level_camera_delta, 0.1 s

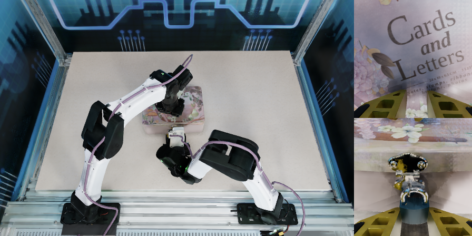R -16 942 470, -7 35 93, 100 0 8, 23. L -28 869 531, 5 98 17, 95 0 -31, 19. Camera 967, -1 86 50, 100 1 0

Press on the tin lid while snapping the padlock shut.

R505512498500501497477 L499517486493501503501
